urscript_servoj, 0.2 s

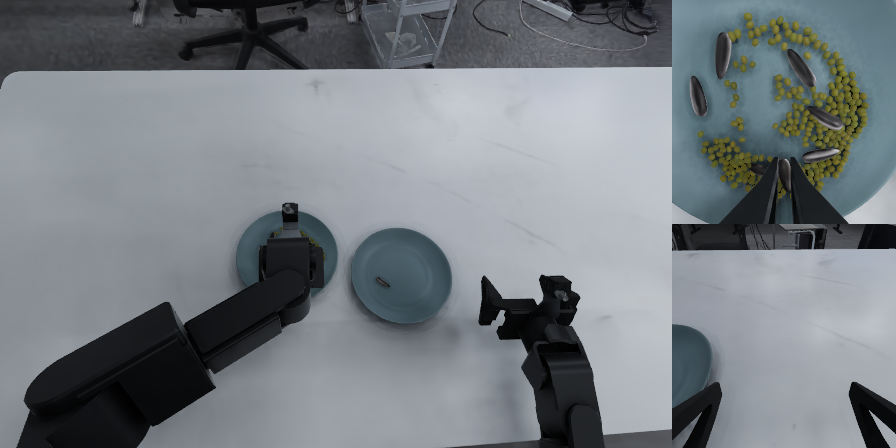R joints 7 12 -8 -105 -14 3 32, 425 -303 72, 92 -3 -38, -3 -100 0, 99. L joints 47 -16 -71 82 53 59 -73, 475 69 20, 20 -1 -98, -2 -100 1, 9. Camera 203 55 755, 45 -8 -89, -7 -100 6
servoj([0.1215, 0.2084, -0.1459, -1.8307, -0.2395, 0.0545, 0.5553]) # right
rq_move(2) # right
servoj([0.8196, -0.2768, -1.2475, 1.4389, 0.9327, 1.0352, -1.2828]) # left
rq_move(232) # left

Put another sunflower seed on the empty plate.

servoj([0.8735, -0.2868, -1.2635, 1.4448, 0.9473, 1.0421, -1.2706]) # left
rq_move(237) # left
